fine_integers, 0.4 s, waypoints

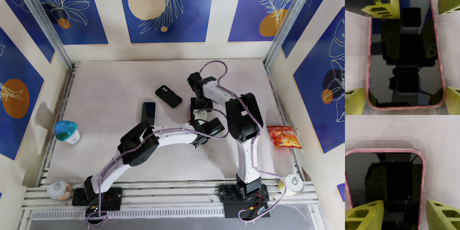R 398 -159 30, 14 -7 -99, -2 -100 6, 39. L 311 -139 20, 64 -5 -76, -6 -100 2, 75. Camera -168 -15 952, 51 0 -86, -2 -100 -1
39819,-15918,3002,30688,-257,2129,3923,31060,-13883,2003,29126,-764,10628,7457

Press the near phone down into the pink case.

41201,-14542,5227,31171,-371,3563,3870,31008,-13777,1857,29089,-795,10673,6040
